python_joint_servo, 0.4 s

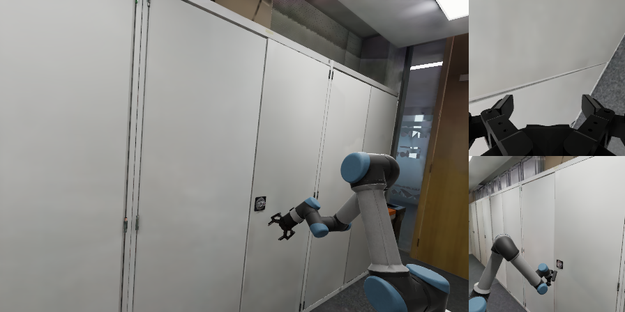R joints -199 -64 119 -179 -64 58, 663 25 118, 62 25 -74, -69 -27 -67, 85. Camera -177 979 644, 80 -59 -9, -59 -81 9
arm.servo_j([-3.477, -1.125, 2.080, -3.123, -1.121, 1.005])
arm.gripper.move(0.085)

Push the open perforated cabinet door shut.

arm.servo_j([-3.494, -1.179, 2.152, -3.141, -1.112, 0.989])
